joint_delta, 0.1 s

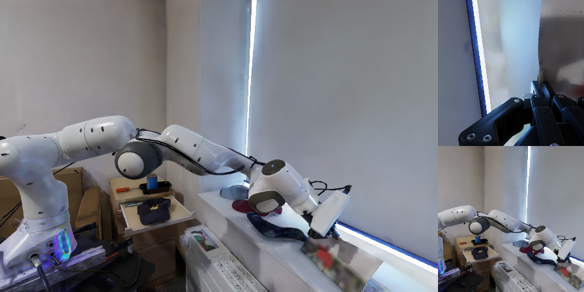R joints -67 75 9 -47 18 165 -131, 834 448 107, 55 47 -69, -46 -52 -72, 8. Camera 771 -298 476, -45 88 -12, 89 46 2

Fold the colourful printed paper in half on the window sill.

R495539514558497492483492
